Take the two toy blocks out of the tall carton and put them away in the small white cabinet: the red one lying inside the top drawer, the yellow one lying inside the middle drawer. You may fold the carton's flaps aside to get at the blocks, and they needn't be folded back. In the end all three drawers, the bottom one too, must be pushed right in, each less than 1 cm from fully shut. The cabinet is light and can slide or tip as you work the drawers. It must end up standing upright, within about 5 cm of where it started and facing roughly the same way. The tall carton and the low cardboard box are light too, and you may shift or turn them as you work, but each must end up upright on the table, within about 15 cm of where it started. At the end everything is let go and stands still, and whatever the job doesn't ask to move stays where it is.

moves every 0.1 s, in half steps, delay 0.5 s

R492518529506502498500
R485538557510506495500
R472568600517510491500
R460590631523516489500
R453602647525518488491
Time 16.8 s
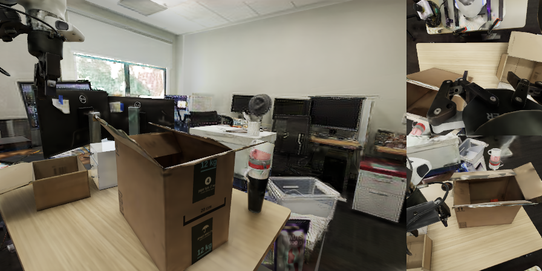C512 R393505385502598480424514563088e343429290

R451606653525518490491
R453606655525518490480
R455606657527518490488
R461604657525518490473
R465604656525518488483
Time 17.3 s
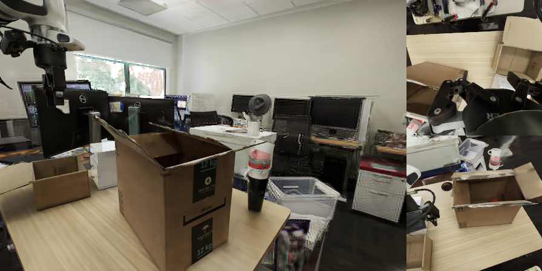C512 R391514399507599489427513567087e345428295

R474588640521516491472
R480574627518514495482
R491546589512510499491
R500522558508508500500
R506504534504504500500
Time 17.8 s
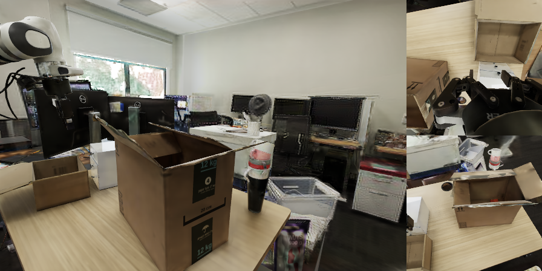C512 R380536429516598508435505576057e353427314

R507492520
R507490514
R507492510
R504496506
R504498504
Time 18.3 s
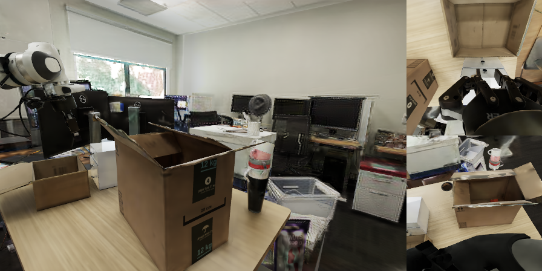C512 R377546442518597513439501579038e361428328

hold
hold
hold
hold
hold
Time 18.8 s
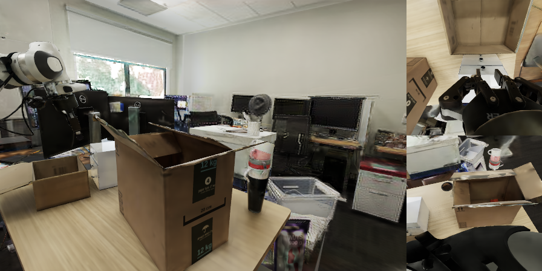C512 R378545444519597515439500580038e362428329

hold
hold
R506522504
R512544507
R517568515
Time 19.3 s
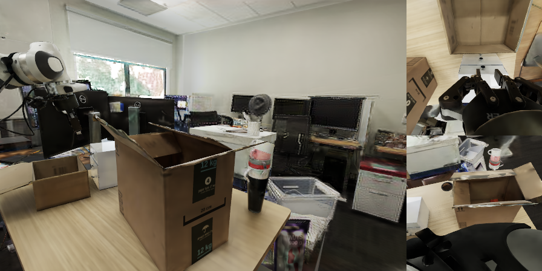C512 R378545445519597515440500580038e363429330

R521582523
R522588529
R524588533
R520574531
R514560527
R505536522
R499518516
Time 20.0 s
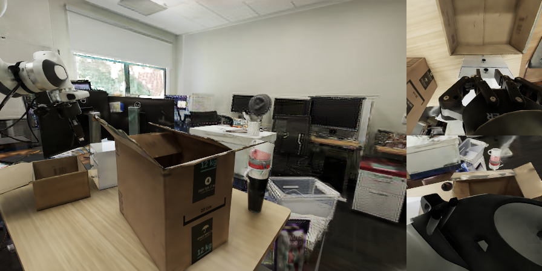C512 R381555446521597513440502580038e367431336

R497506512
R494500508
R494500506
R496500502
hold
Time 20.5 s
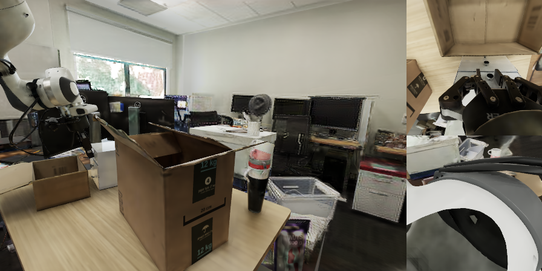C512 R385566449519597513440502580038e374435344

hold
hold
R500500496
R500500496
R500500496
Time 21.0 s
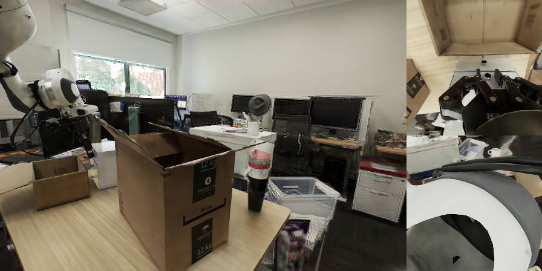C512 R384565450519597514440500580038e374436345

R500500496
hold
hold
hold
hold
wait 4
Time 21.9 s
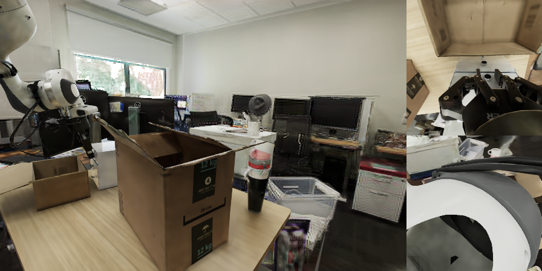C512 R384566450519597514440500580038e374436345

hold
R500498498500498500462
R500498498500498500462
R500500498500498500465
R500500500500498500476
R489500491500498500485
R479498483500498500485
R460498468500498500485
R443498457
R431498448
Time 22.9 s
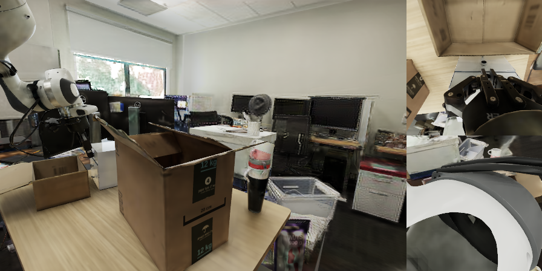C512 R384565450519597515439500580016e373435344

R424498442
R427498444
R429498448
R443498459
R454498469
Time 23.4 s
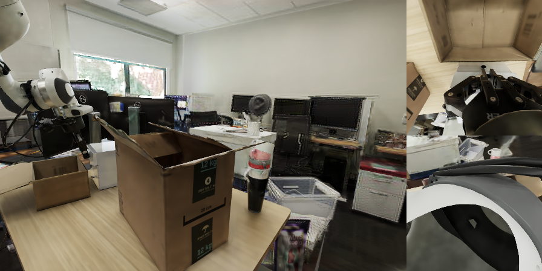C512 R380565446519597515439500579016e371434342

R471498482498502502525
R481498489498502502525
R488498495498502502525
R490498499500502502516
R490498501500502504507
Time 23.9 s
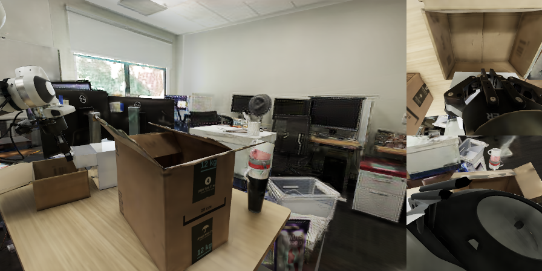C512 R368565437520597515438500579016e365431336

R490498501
R492498500
R494498500
hold
hold
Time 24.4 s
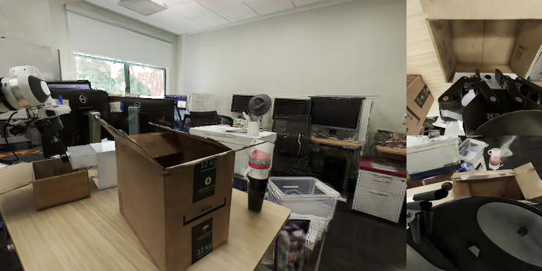C512 R367566436520597515438501579041e364430335

hold
hold
R492470492
R481440485
R502408474
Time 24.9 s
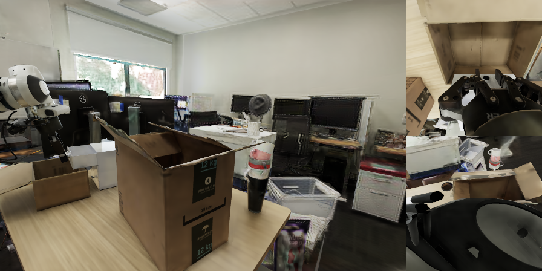C512 R365565436519597515439499580041e364430335

R528386462500500494500
R583386453497500490500
R627396450497500490500
R659408448498500492500
R669418450498500494500
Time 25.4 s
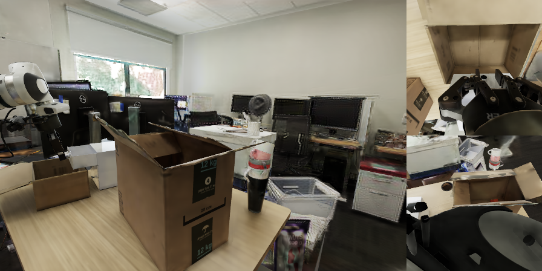C512 R363560436516597516439497579041e361429330

R671424450
R667426448498498496500
R663430444498498496500
R663432442
R660436434498500496500
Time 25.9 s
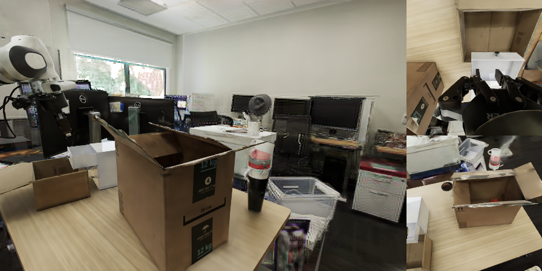C512 R380542430519597517438499579041e354426315

R660438430498500496500
R659448420498500494500
R657454412
R654464403498500496500
R654470397
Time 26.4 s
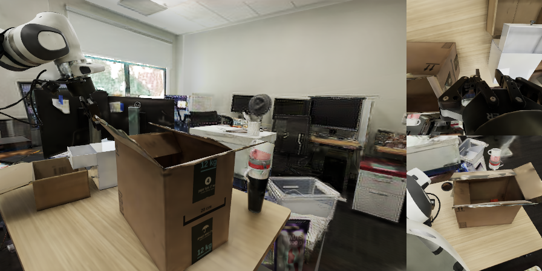C512 R415527419522596519438499578041e353426306

R652476393498500498500
R652480393
R650488391
R652494393498500500500
R635502408
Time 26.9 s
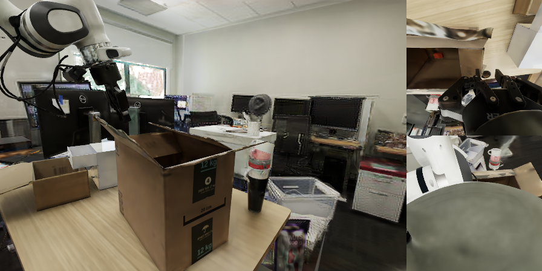C512 R444518403526594521437499578041e354426302

R620506423
R584508457
R555510483494500500500
R534510498494500500500
R524508503494502500500
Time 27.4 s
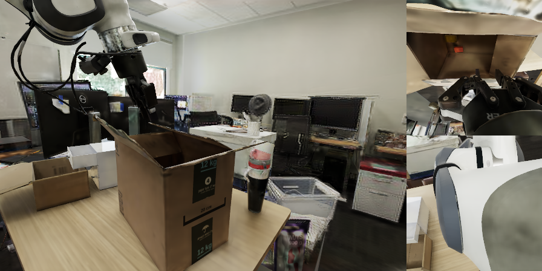C512 R467515383527593523437498578041e357426300

R522508501
R522506501
R520506501
R516506499
R510504495
